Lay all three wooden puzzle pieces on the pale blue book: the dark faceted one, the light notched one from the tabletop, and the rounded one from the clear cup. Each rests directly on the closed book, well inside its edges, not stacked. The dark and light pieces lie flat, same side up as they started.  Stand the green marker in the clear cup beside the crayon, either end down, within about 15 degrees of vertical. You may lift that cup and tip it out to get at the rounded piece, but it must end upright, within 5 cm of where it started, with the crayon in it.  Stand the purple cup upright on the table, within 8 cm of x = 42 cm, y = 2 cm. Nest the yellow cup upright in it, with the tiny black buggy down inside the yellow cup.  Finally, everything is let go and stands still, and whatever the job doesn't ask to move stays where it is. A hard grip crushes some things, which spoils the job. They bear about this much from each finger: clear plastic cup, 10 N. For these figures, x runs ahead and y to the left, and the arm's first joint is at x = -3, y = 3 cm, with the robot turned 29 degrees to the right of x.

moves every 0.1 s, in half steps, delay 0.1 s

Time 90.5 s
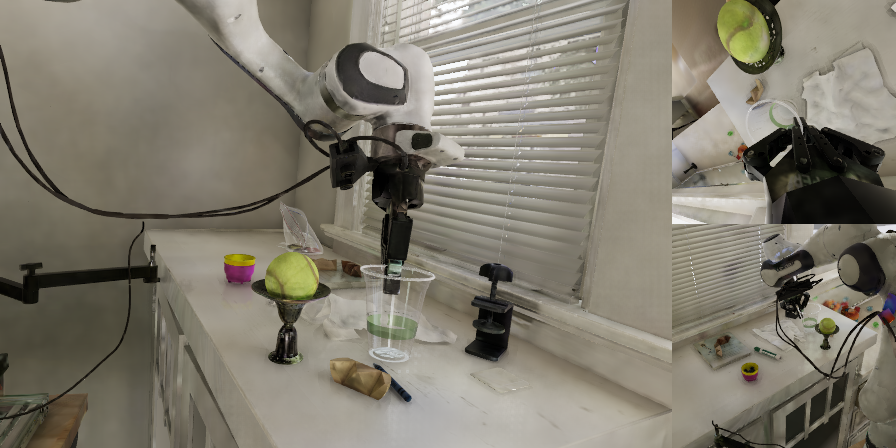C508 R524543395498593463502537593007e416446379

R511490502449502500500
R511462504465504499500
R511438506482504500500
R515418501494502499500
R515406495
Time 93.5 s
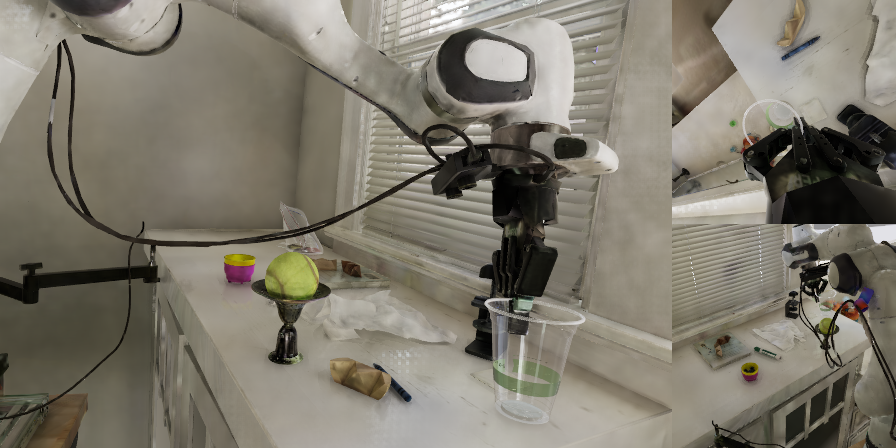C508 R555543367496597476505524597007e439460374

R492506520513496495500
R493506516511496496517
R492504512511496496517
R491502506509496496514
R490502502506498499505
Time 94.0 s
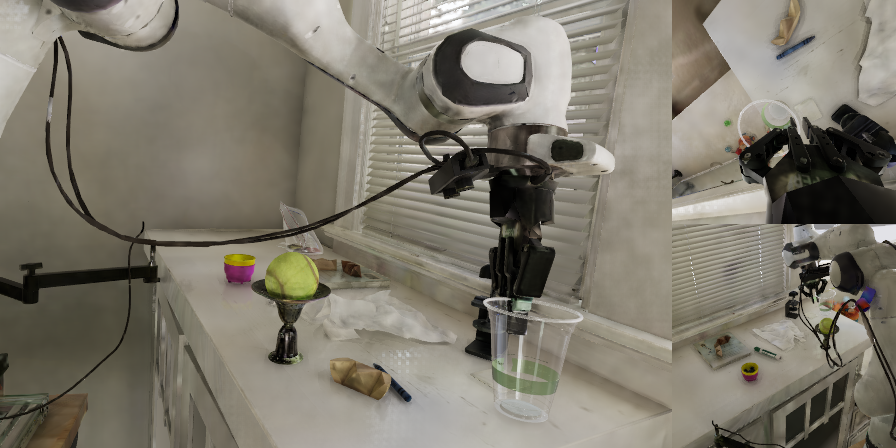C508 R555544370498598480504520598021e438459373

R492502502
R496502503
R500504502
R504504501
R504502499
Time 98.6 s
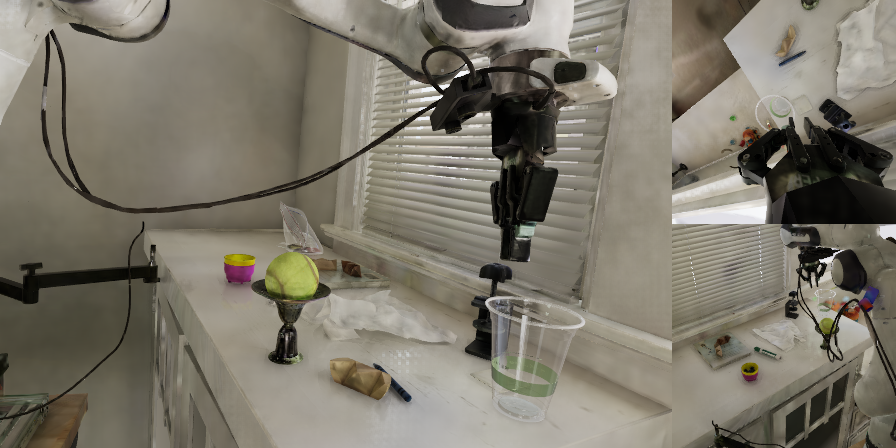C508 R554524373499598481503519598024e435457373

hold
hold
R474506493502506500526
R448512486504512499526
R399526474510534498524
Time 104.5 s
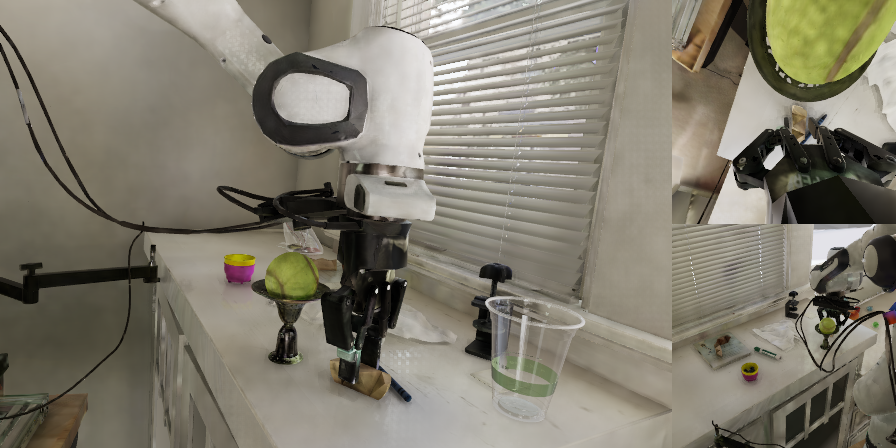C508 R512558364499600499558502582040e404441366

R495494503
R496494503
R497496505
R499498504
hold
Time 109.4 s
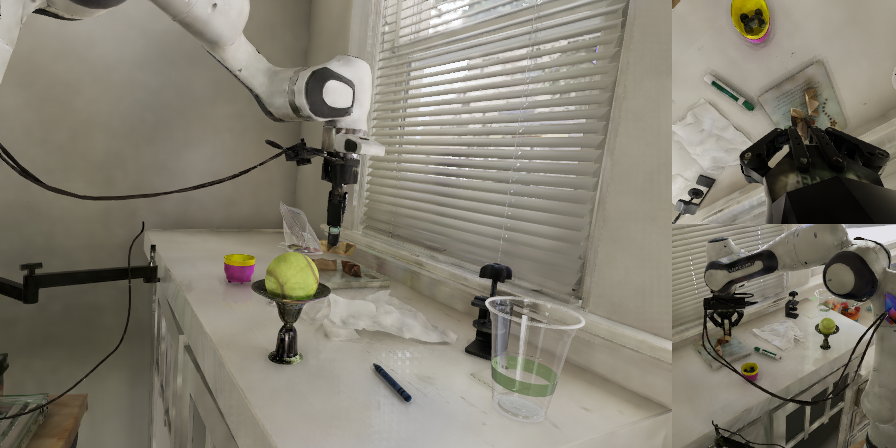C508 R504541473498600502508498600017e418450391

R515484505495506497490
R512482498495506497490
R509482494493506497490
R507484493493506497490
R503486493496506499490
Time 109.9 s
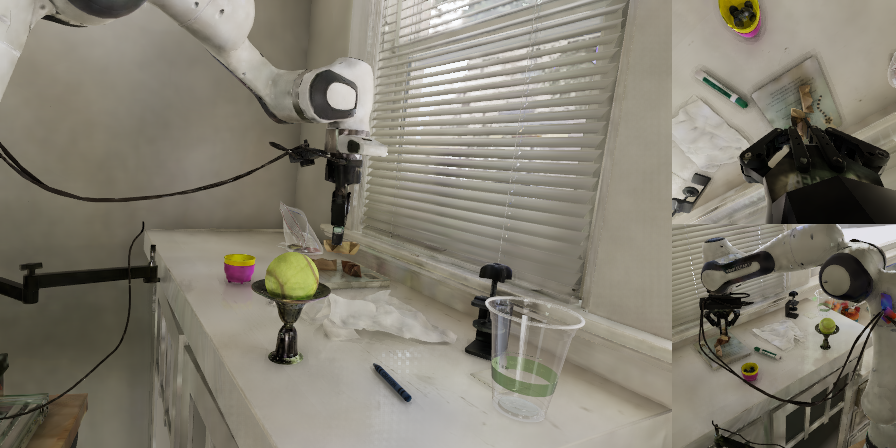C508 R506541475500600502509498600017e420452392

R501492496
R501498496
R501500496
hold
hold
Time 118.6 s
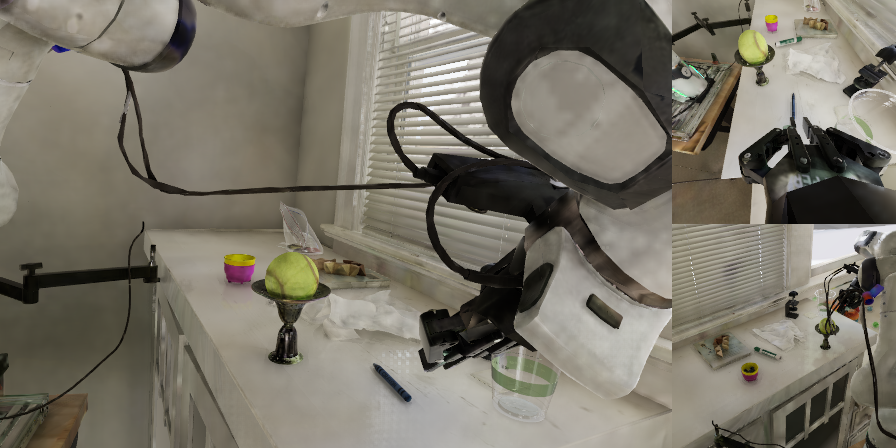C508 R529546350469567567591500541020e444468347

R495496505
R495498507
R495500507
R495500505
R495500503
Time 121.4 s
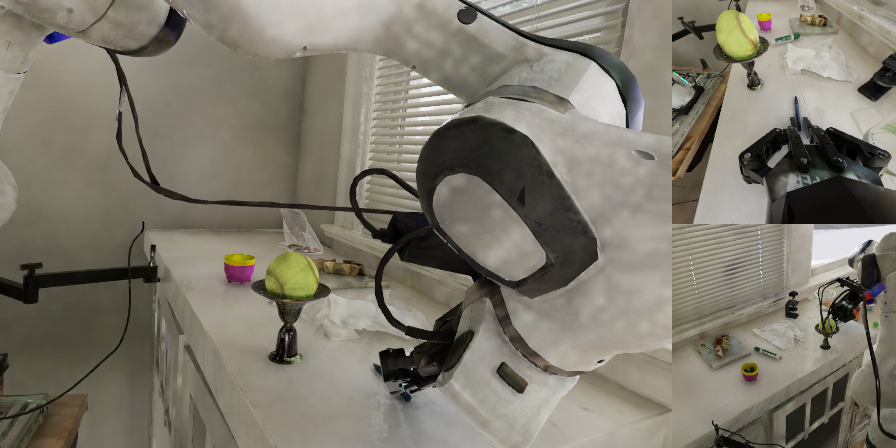C508 R524558361471563572593501536020e442465349

R502502498
hold
hold
hold
hold
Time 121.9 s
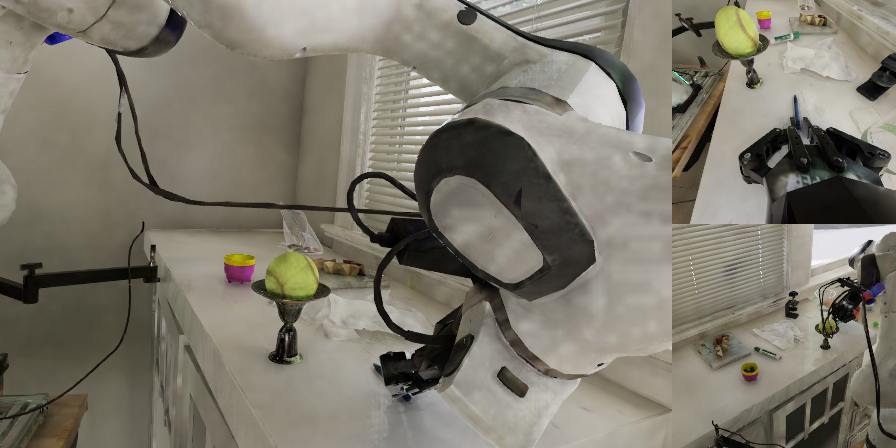C508 R524558360472564572593500536020e442465349

hold
R500500500498500500480
R500500500498500500480
R500500500500500500483
R500500500500500500493
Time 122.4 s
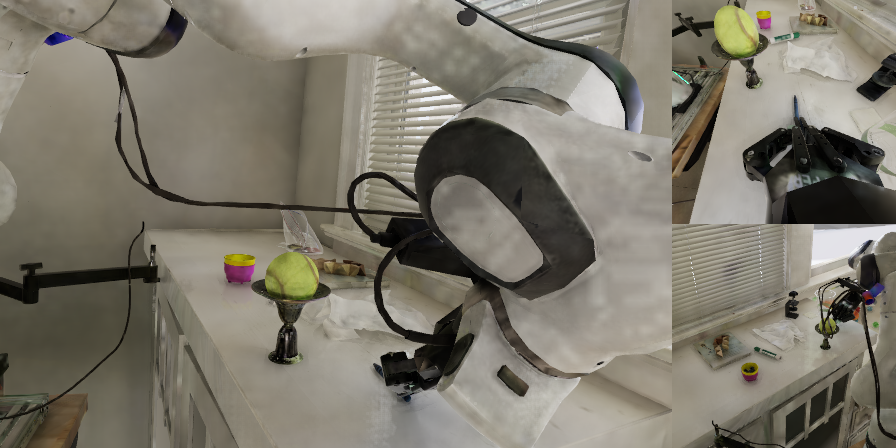C508 R524558361472564572593500536005e441464350

R500500498500500500494
R500500498500500500494
R500500498500500500494
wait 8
R502470500
R502440500
R516404497485498495494
R528378496470498492494
R534374495452498487494
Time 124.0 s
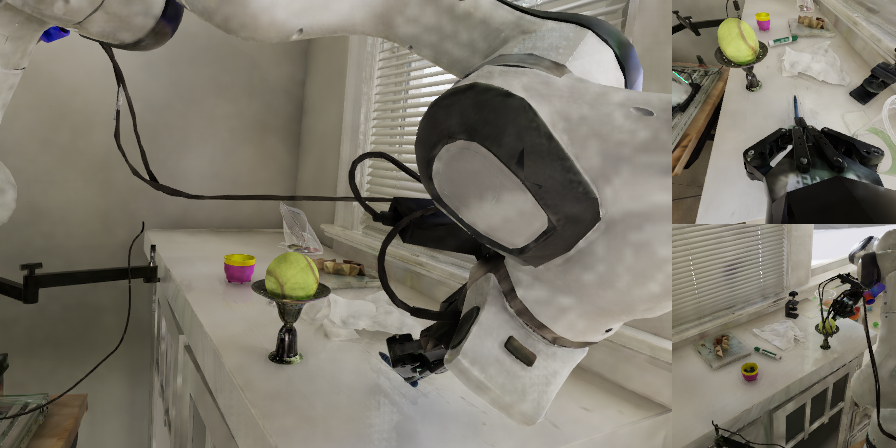C508 R526552360474567570593498536005e439462351

R536382499441496484494
R538400498435498481494
R540416498434498479494
R540428494434500477494
R541434490434500477494
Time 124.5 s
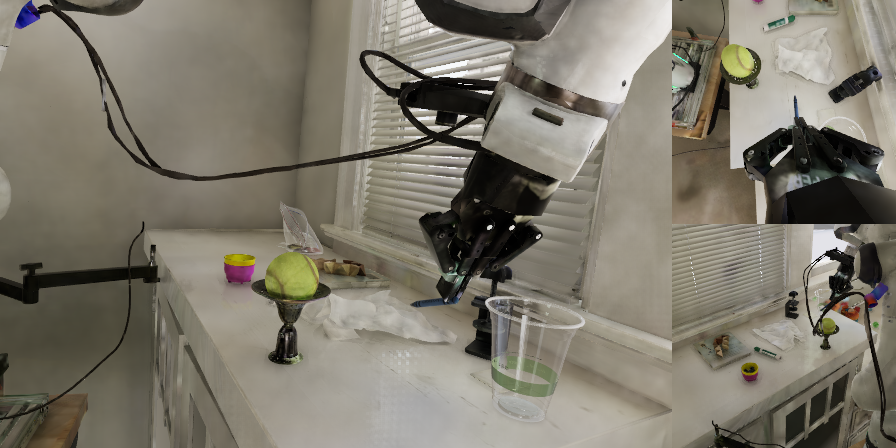C508 R534528359485592537592498540005e428452360

R538438488436500476494
R538438488436500476494
R539438490436502475494
R543436489437502474494
R549436490437500474494
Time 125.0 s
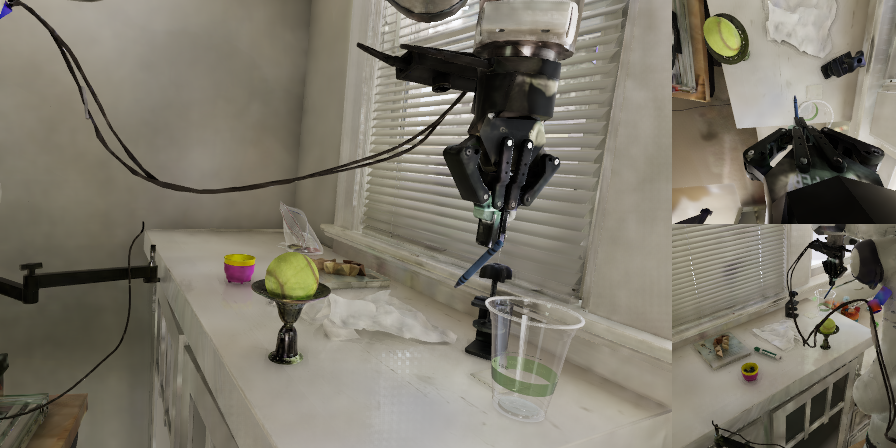C508 R542516357500600501591500542005e422448366

R555436491437500472494
R567466488441500473494
R578494490444500475494
R563528491457502480494
R551552491470502486494
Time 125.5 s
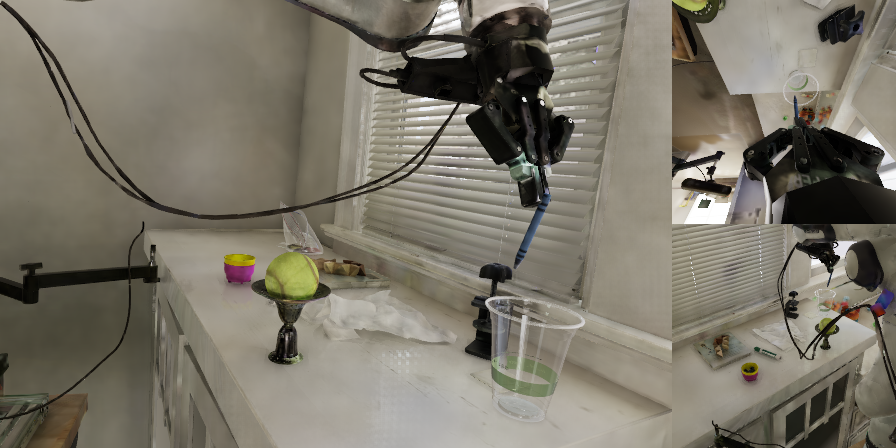C508 R552507356517592464590500544005e420447371

R535546493482502493494
R523528491489502496494
R515510493493504497494
R511500496495502497494
R512500500
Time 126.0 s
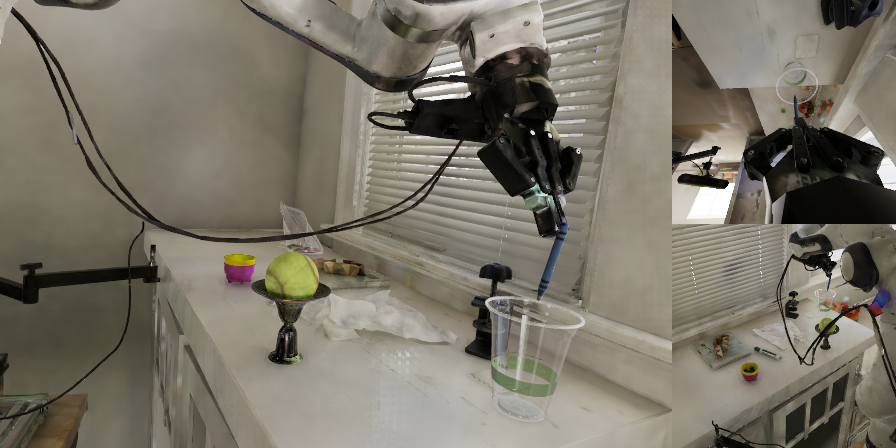C508 R556513355520588457590501543005e422448372

R510500500
R510500500
R508502500
R508504500
R508502498
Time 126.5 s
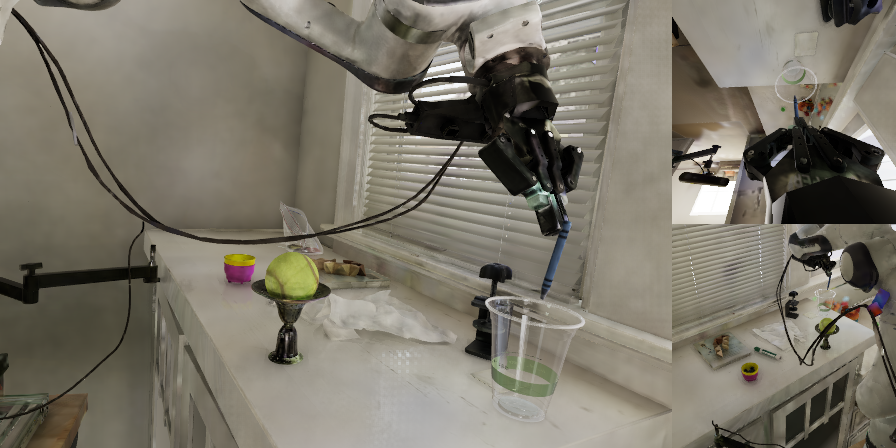C508 R556513355521587455590500543005e422448373

R506500499
R504498499
R504496499
hold
hold
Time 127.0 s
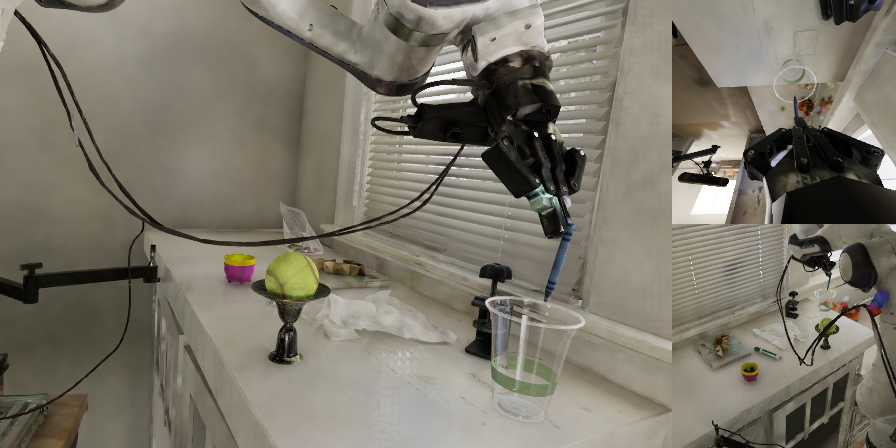C508 R557513355521587455590500543005e423449373

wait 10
R498526498
R498552498
R499578496
R501598496
R503602493
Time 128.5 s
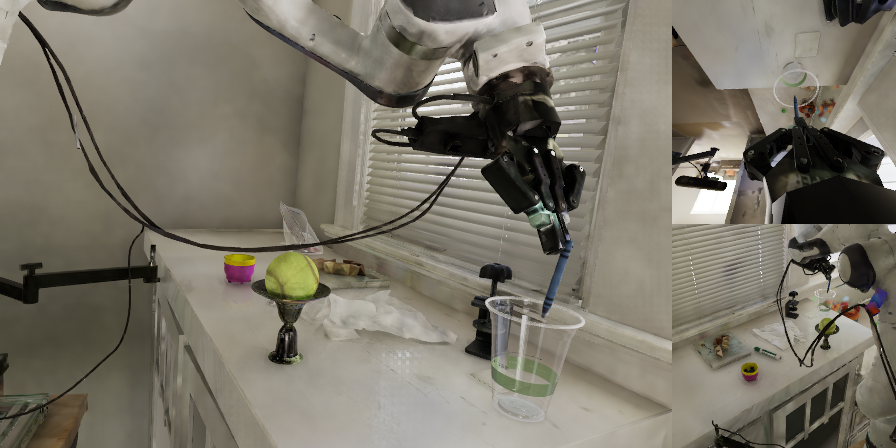C508 R557519355519587455590502543005e425450373

R501600494
R499580496
R498562498501500494494
R498544498501500494494
R498536498503500493494
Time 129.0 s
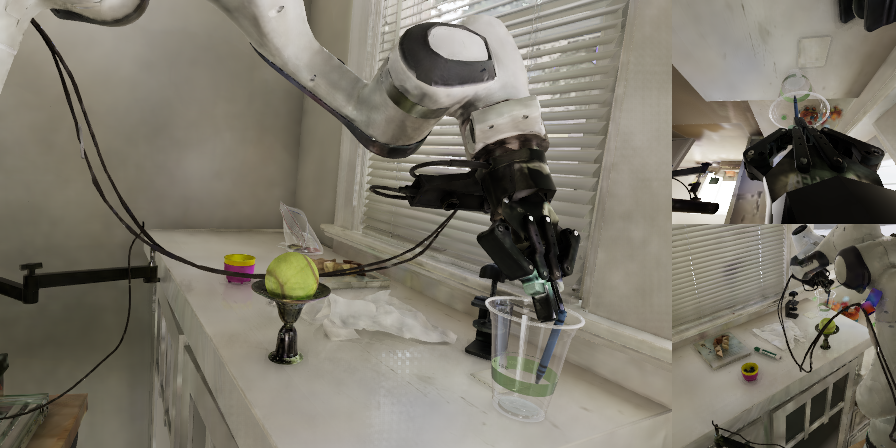C508 R558535354519587454590503543005e428452374

R498534498503500493494
R498534498
R496526501
R496518501
R498510500
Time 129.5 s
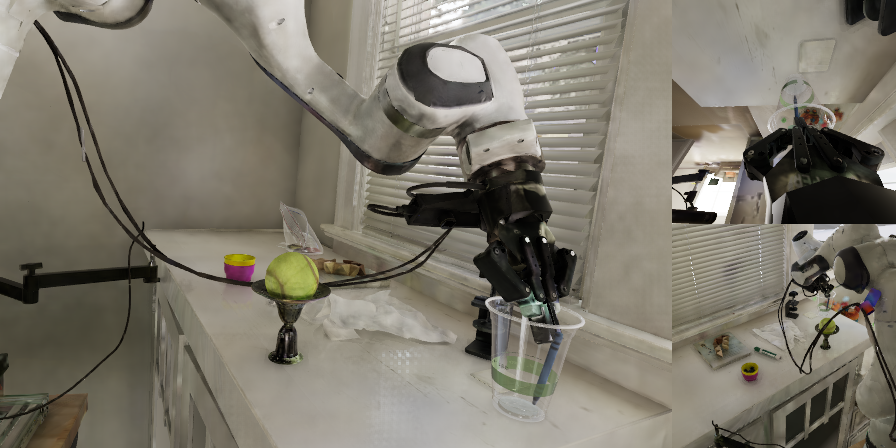C508 R558540354519587454590502543005e429453374

R498506500
R498506500501500496514
R496504499502500498511
R494502499502500498511
R494498501
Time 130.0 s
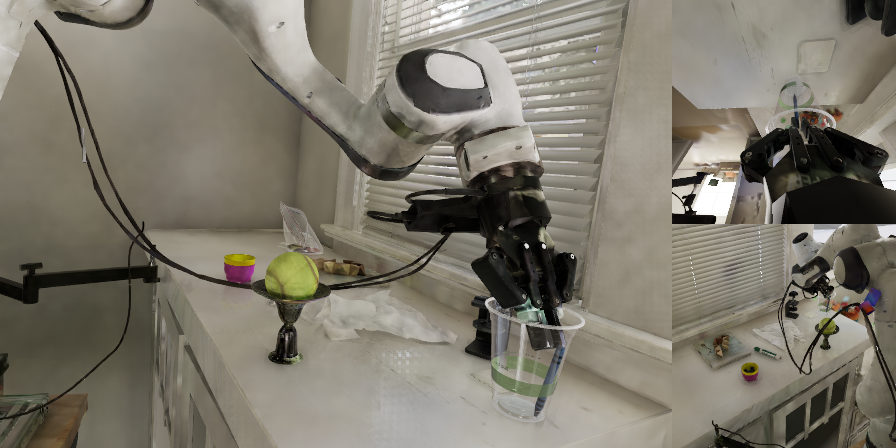C508 R558542354521587455590501543017e429453374

R494496501
R495494503
R495494503
R496498503
hold
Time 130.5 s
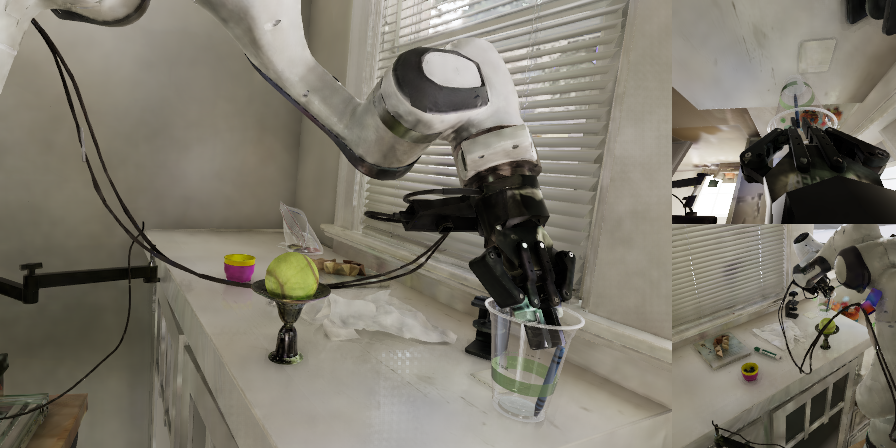C508 R558541354521587455591500543017e428452373

hold
hold
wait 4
R498472509
R494442520
R485390536
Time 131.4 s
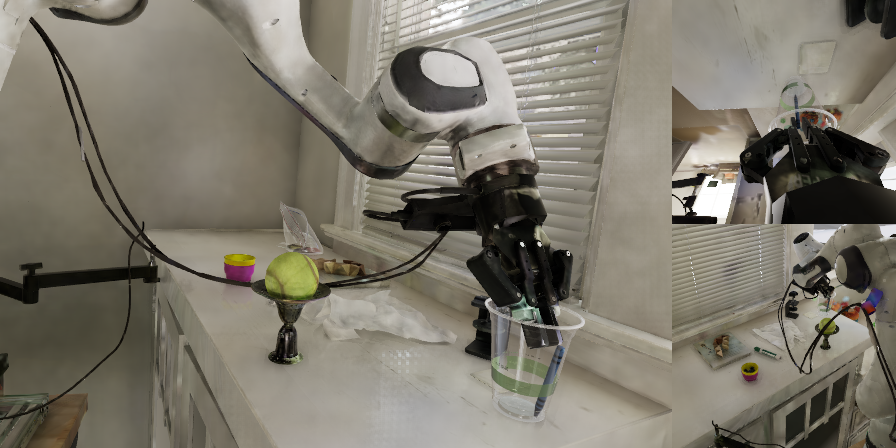C508 R557540355522587455590499543017e426451373

R475348548
R458352582501498504500
R444372614504492507500
R430434647509480512511
R424484667513470516511
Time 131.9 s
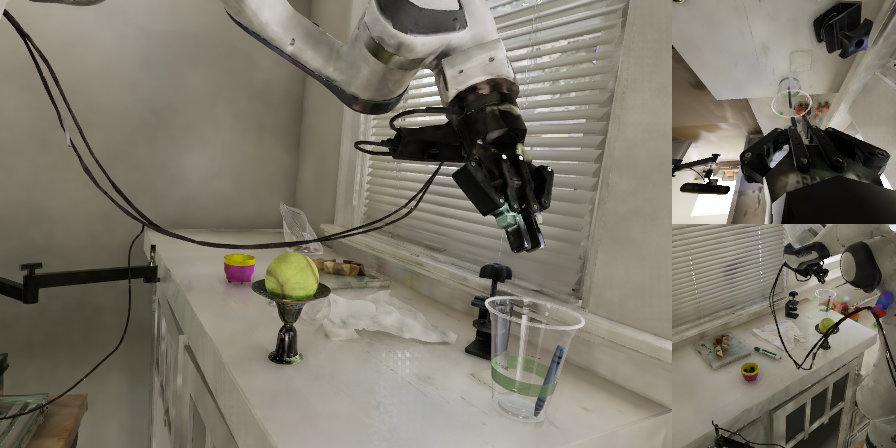C508 R553517367524586456590497544018e419447374

R419524672516458519509
R414544669519452523500
R412550667521446524500
R416548666523442524500
R418548666524440526500
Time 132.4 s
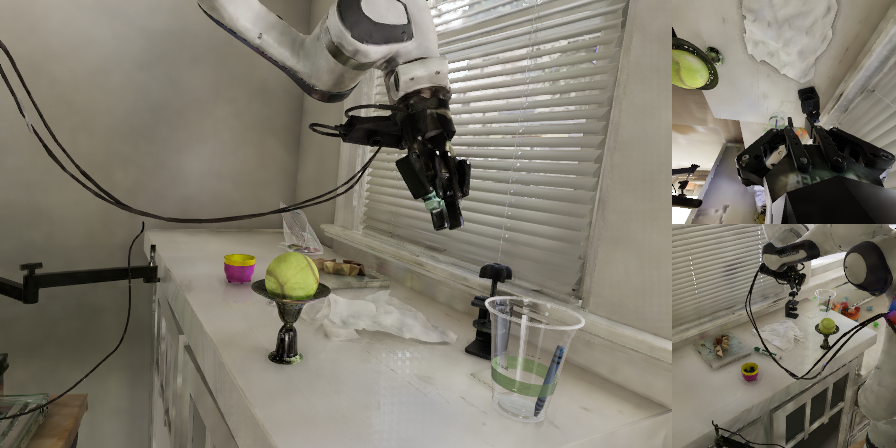C508 R538521403525593473573501568028e411444377

R418548666522438526500
R420548668520438527500
R422550667518438527500
R427550670516438529500
R432554673516440529500
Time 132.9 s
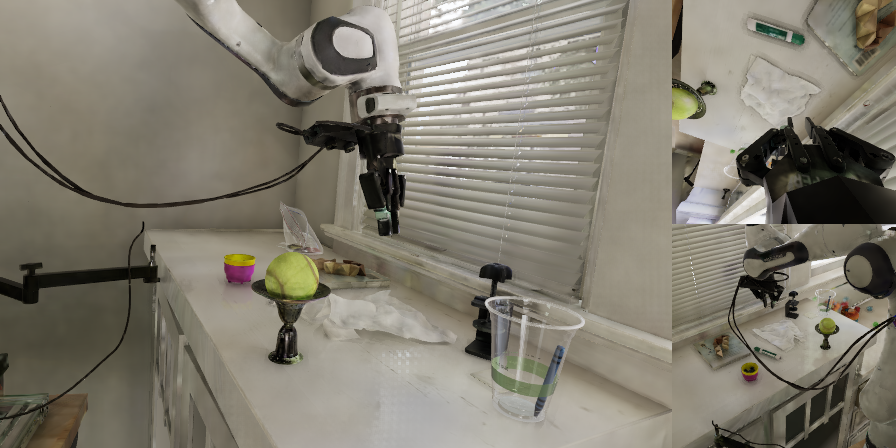C508 R524528431517598489546502589028e409444380

R436554675512444528500
R442552675510448529500
R450544663507458525500
R455536648505466524500
R469524617504478518500
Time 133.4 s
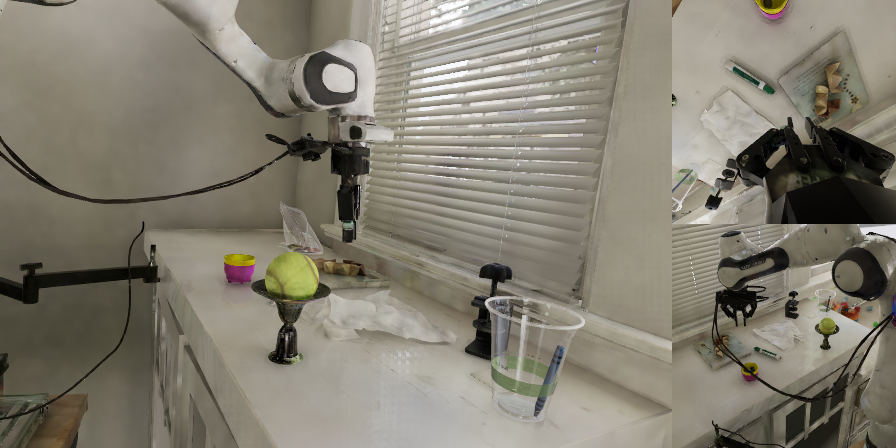C508 R510537461507600498516501599028e414447387

R478514590503486514500
R489506557502492512500
R495500534502496510500
R498498519502498510500
R499500515502498510500
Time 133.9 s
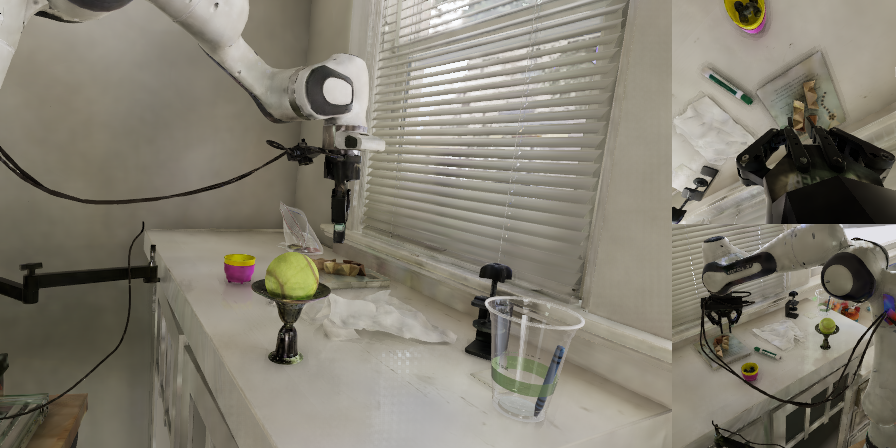C508 R506540473504600499509500600028e418451392

R497500513500498510500
R497502513500498510500
R500502512502496508500
R502504510
R503502505
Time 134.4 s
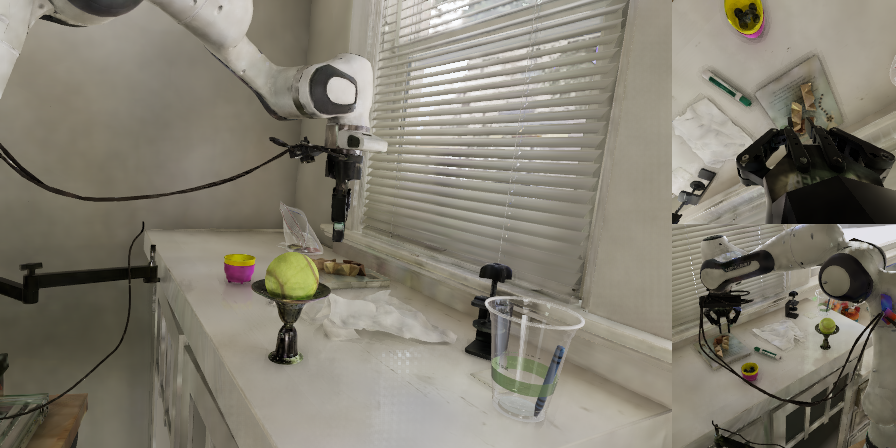C508 R506540475500600500509500600028e419452393

hold
hold
R498498498
R497498496
R497498496
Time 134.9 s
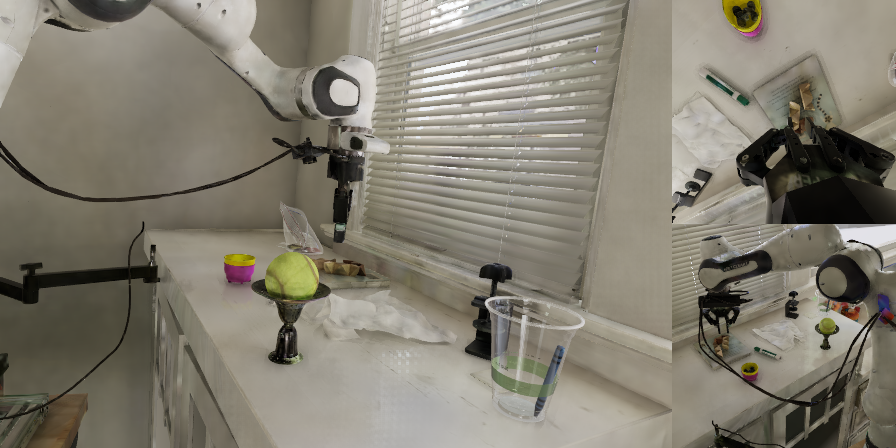C508 R506540475499600500508500600028e420453394

R497498496
R497498496
R497498496
R497498496
R497498496
R497498496
R497498496
R497500496
R497500496
R497502496
R497502496
R497502496
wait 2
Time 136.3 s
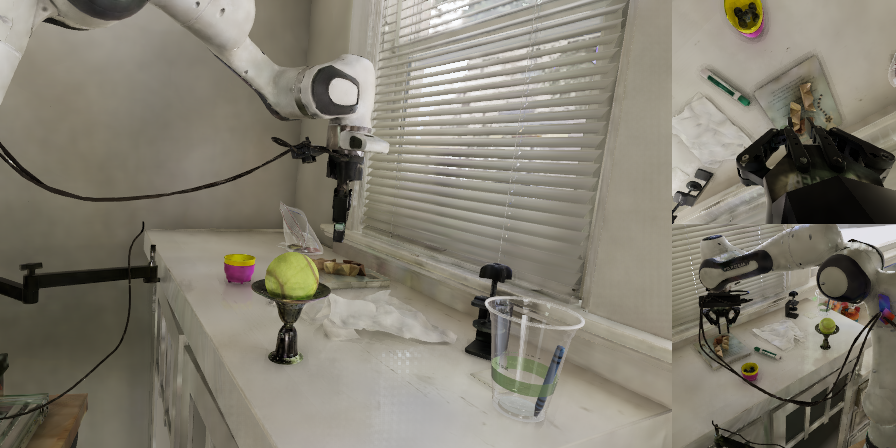C508 R506540475499600500508500600028e420452393

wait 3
R502520502
R503540504
R503556504
R507568507
R510562508
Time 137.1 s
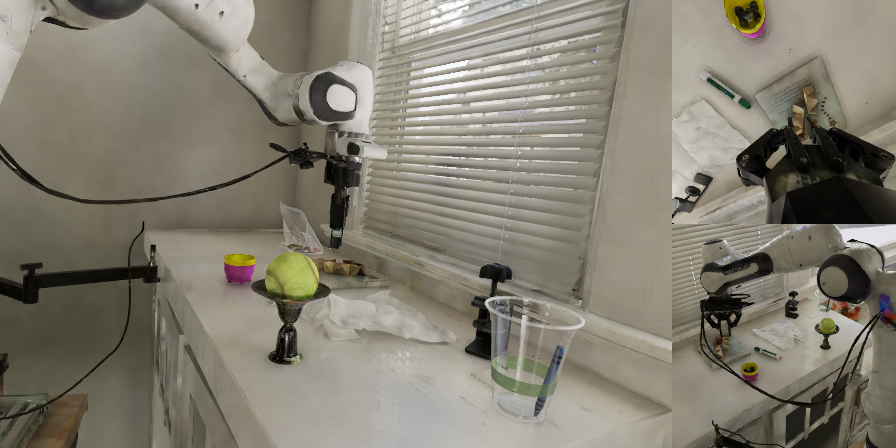C508 R505544474498600499508501600028e420452393

R512554510
R513542512
R513536512
R513526514
R513518514
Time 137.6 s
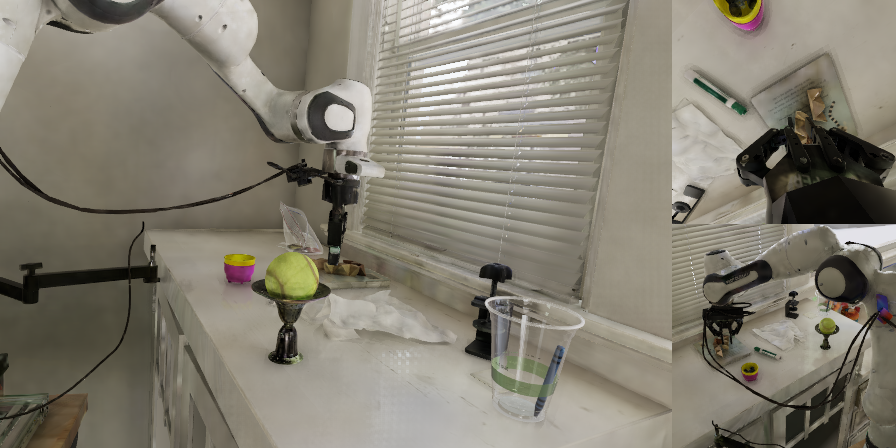C508 R504552474498600499508501600028e421453394

R513512514
R513510512
R513510512
R512510510
R510508508
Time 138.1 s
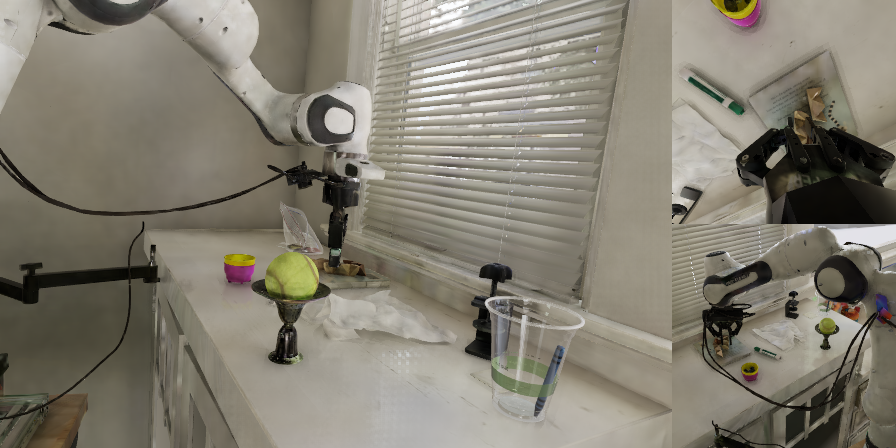C508 R505552474499600500508500600028e421453394

R507508507
R505508505
R505508503
R504508501
R504508501
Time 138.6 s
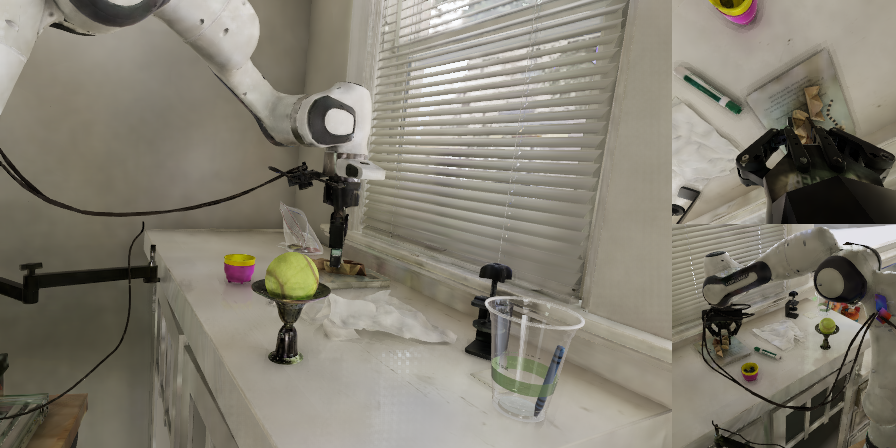C508 R506553475499600501508499600028e422454395

R504508499
R504508499
R504506499498502498472
R504506497498502498472
R503508495496502501474
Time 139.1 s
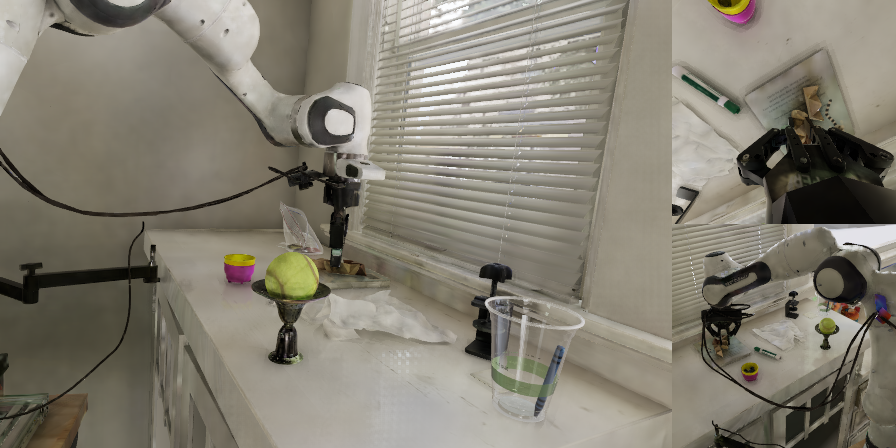C508 R506552476500600501508499600020e422454395

R502508491496502501485
R500510492496502501495
R499510494
R499510494
R499510494
R499510494
R499510494
R499510494
R499510494
R499510494
R499510494
R499510494
R499510494
R499510494
R499510494
R499508494
R499510494
R499498494
R499486494
R503480493496502501517
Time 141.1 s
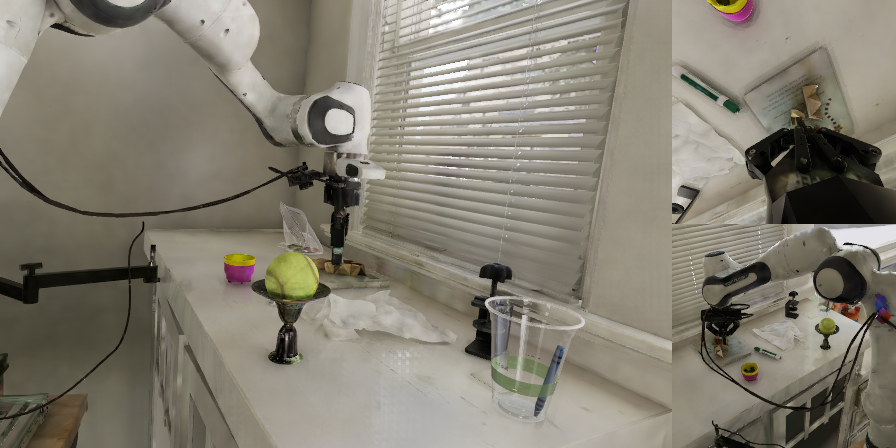C508 R506552476500600501508499600000e422454395

R507476494496502501517
R507476494496502503533
R503478493496500503524
R501478494496500503516
R498480492496500503506
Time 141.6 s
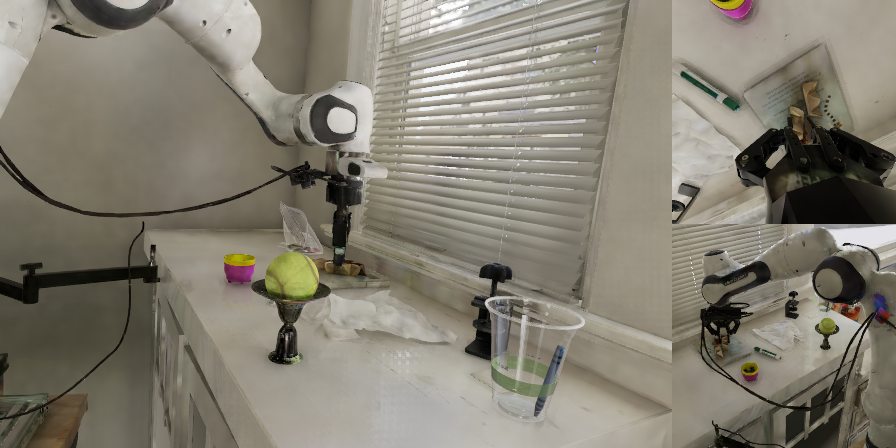C508 R507552476500600501508499600032e422454395

R496480493
R496480493
R499482494
R499486496
R497492496
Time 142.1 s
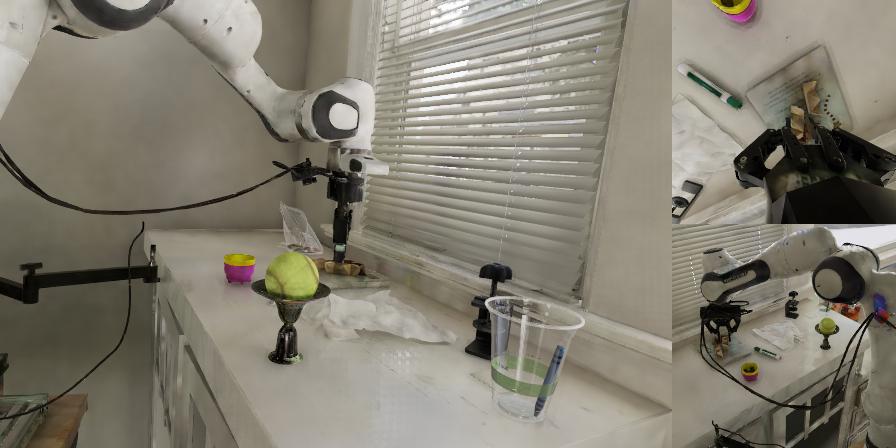C508 R508550475499600500508500600035e422454395

R497498496
hold
hold
hold
hold
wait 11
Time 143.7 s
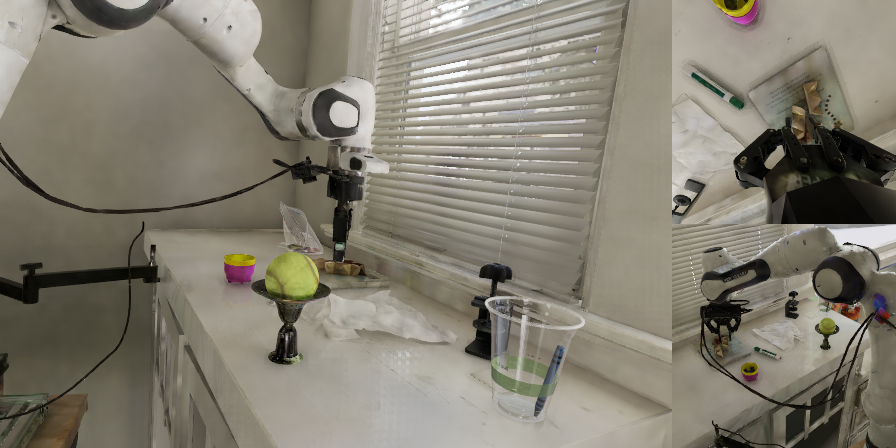C508 R507549475499600499508501600035e422454395

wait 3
R507506505
R511512506
R511518506
R512524508
R512530510
R512532510
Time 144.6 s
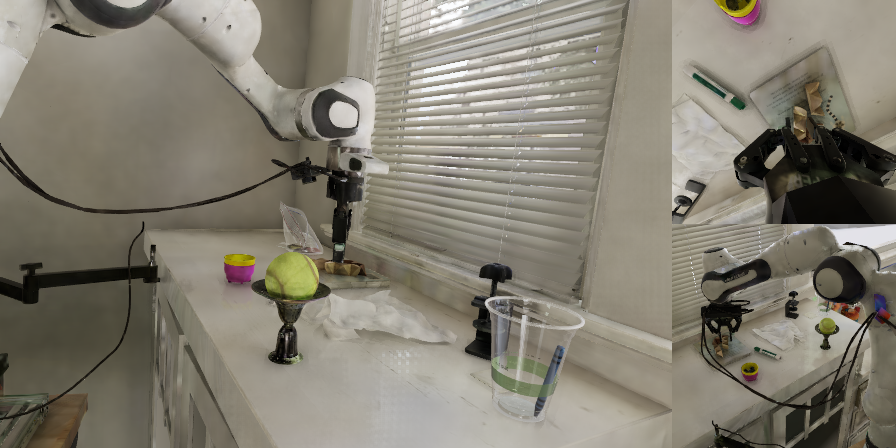C508 R507550474499600499509501600035e422454395

R512532510
R512532510
R512526510
R512518510
R512514510
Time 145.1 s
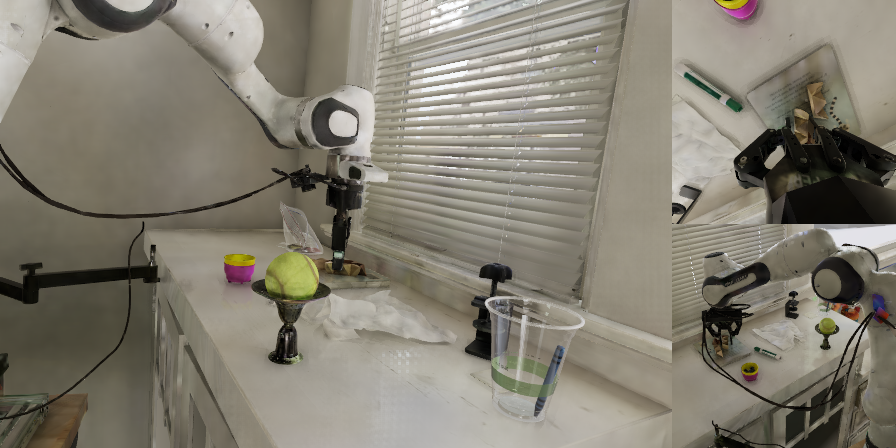C508 R507554474499600499508501600035e423455395

R512510510
R512510510
R512510510
R510510508
R509508506
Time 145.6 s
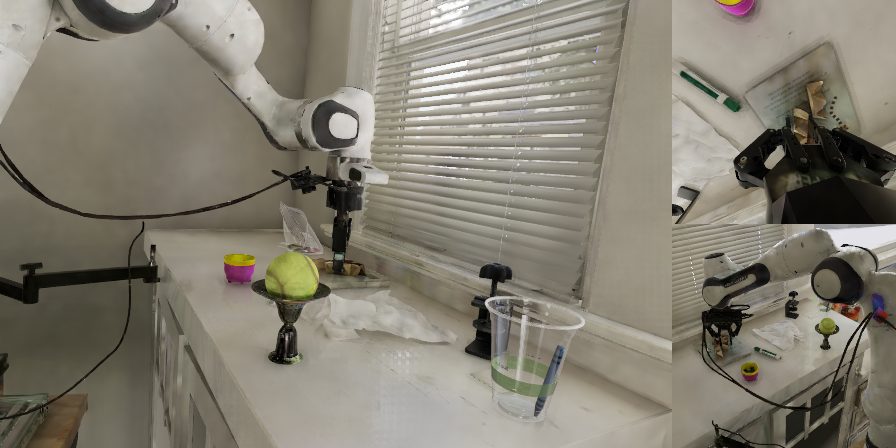C508 R507555475499600499508501600035e423455396

R507504505
R505498505
R505496503
R505494503
hold
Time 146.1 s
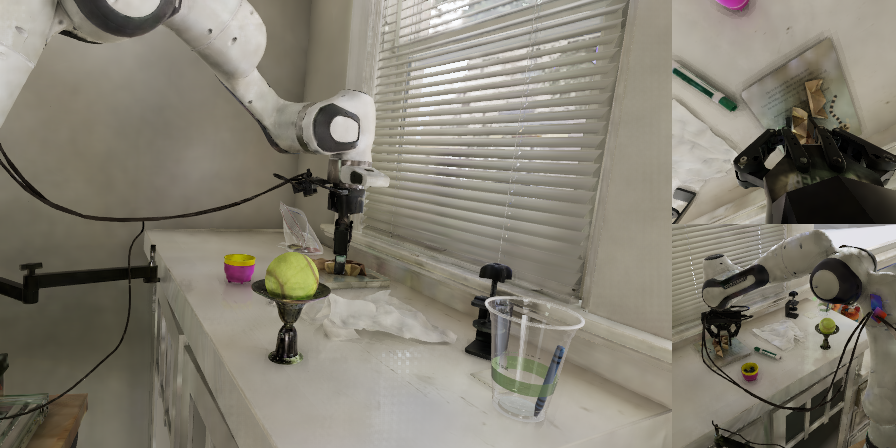C508 R508556476499600500508500600035e424456396

hold
hold
R497502496
R495500497
R495500497
R497498496
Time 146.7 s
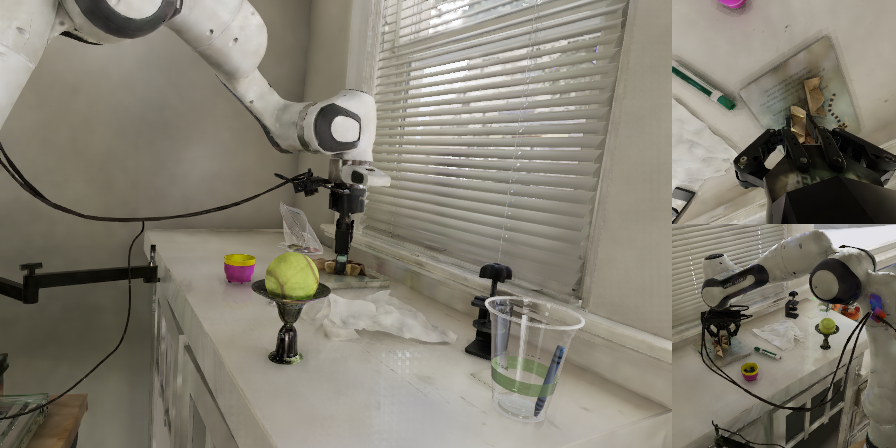C508 R509556476500600500508500600035e424456396

R497498496
R497498496
hold
hold
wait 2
R498500500500500500464
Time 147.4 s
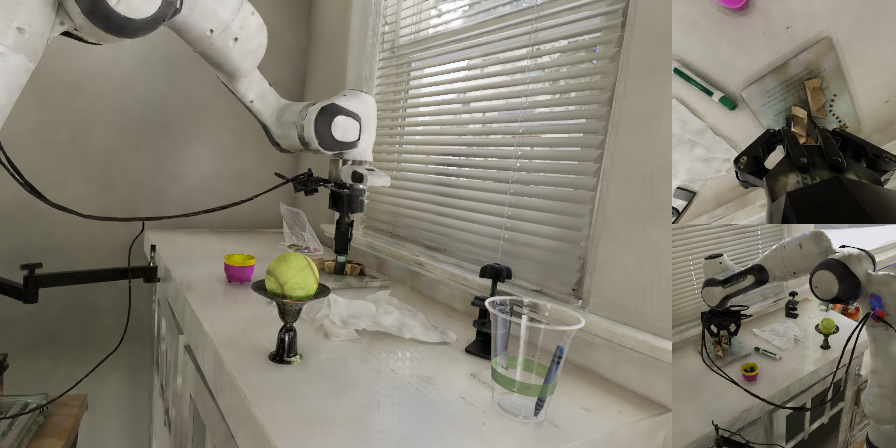C508 R509556475499600500508500600035e424456396

R498500500500500500464
R498500500500500500467
R498500500500500500477
R498500500500500500482
R498500500500500500482
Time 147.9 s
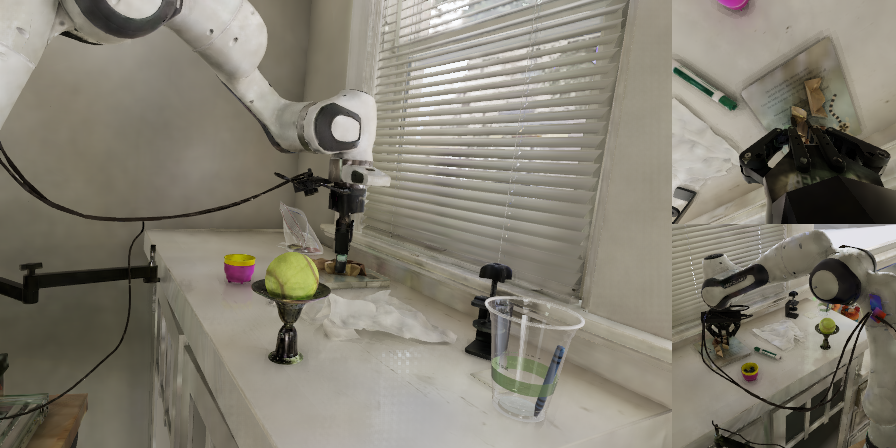C508 R509555476499600499508501600018e424456396

R498500500500500500482
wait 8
R493492493500494500490
R485486487500486500490
R475486479500474500490
R468486472502464500490
R465492470502462500490
R468496472502464500490
